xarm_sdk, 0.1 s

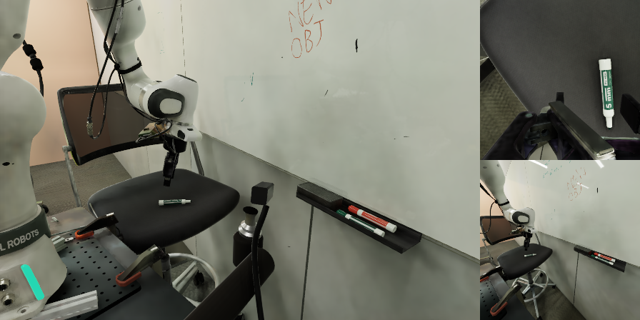R 442 217 -4, -18 16 -97, 66 75 1, 62. Camera -7 -585 395, 66 67 -35, 71 -70 0
arm.set_servo_cartesian([442.1, 217.3, -4.0, 179.6, -13.9, 138.7])
arm.set_gripper_position(591)

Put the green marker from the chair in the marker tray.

arm.set_servo_cartesian([451.7, 247.3, -32.3, 179.6, -12.2, 142.1])
arm.set_gripper_position(593)
